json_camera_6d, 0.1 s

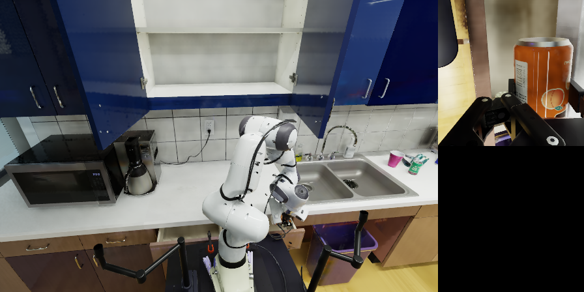R 361 428 1188, -4 64 77, -10 -77 63, 56. Camera 1120, 0 -88 -47
{"arm": {"position": [0.361, 0.428, 1.188], "rotation": [-0.994, 0.054, -0.099, -0.105, -0.766, 0.634], "gripper": 0.056}}

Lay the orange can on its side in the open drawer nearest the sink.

{"arm": {"position": [0.359, 0.428, 1.186], "rotation": [-0.994, 0.051, -0.099, -0.103, -0.763, 0.638], "gripper": 0.017}}
